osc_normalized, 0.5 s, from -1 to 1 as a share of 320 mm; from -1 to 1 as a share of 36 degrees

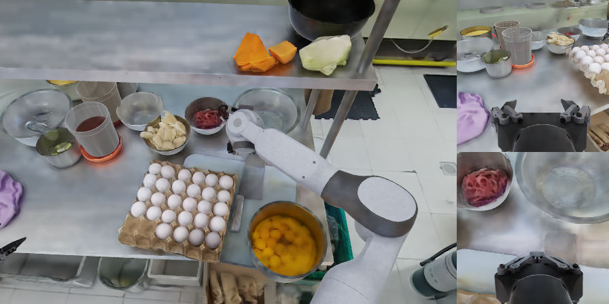R 647 -129 50, 38 0 -92, 0 -100 0, 0. L 297 455 153, 76 -30 -58, -35 -93 1, 90. Camera 58 -122 882, 58 4 -81, 6 -100 0

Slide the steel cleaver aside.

[-0.004, -0.125, -0.036, 0.010, -0.011, -0.050, 1.00, 0.000, 0.000, 0.000, 0.000, 0.000, 0.000, -1.00]
